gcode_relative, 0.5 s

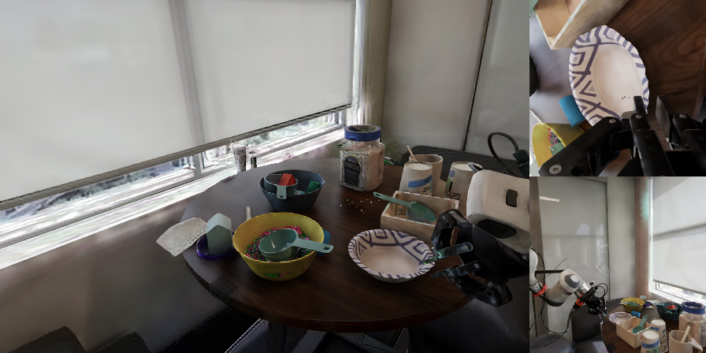R 418 161 66, 62 -28 -73, -67 28 -68, 18. Camera 300 616 401, 68 -62 -38, -69 -72 -7

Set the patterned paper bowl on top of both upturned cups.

G91 G1 X22.8 Y-10.6 Z-26.8 A0.0 B0.0 C0.0 S19.2
